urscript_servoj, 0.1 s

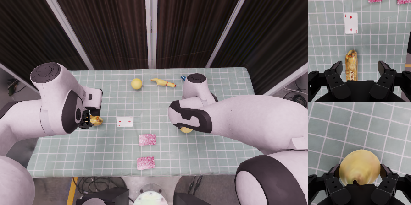R joints -4 22 16 -132 -9 136 135, 442 -149 36, -27 -6 -96, -34 94 3, 73. L joints 23 -22 -20 -153 -10 131 51, 393 275 220, 0 1 -100, -100 -9 0, 70. Camera 189 -4 894, 39 4 -92, 9 -100 0
servoj([-0.0695, 0.3836, 0.2786, -2.2975, -0.1603, 2.3779, 2.3475]) # right
rq_move(37) # right
servoj([0.4008, -0.3916, -0.3481, -2.6620, -0.1697, 2.2879, 0.8931]) # left
rq_move(45) # left

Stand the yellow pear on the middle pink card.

servoj([-0.0786, 0.3477, 0.2912, -2.3099, -0.1389, 2.3571, 2.3290]) # right
rq_move(121) # right
servoj([0.4008, -0.3907, -0.3481, -2.6620, -0.1697, 2.2884, 0.8931]) # left
